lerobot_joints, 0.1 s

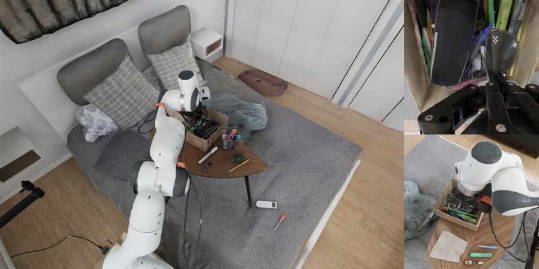R joints 16 43 7 -59 -11 113 27, 771 253 147, 26 -1 -97, 4 100 0, 6. Camera -7 -262 1094, 54 34 -77, 53 -85 0
{"j1.pos": 15.7, "j2.pos": 42.5, "j3.pos": 6.7, "j4.pos": -58.8, "j5.pos": -11.2, "j6.pos": 112.7, "j7.pos": 27.0, "grip.pos": 6}

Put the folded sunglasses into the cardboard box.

{"j1.pos": 15.6, "j2.pos": 43.6, "j3.pos": 7.0, "j4.pos": -58.2, "j5.pos": -10.9, "j6.pos": 112.3, "j7.pos": 26.9, "grip.pos": 0}
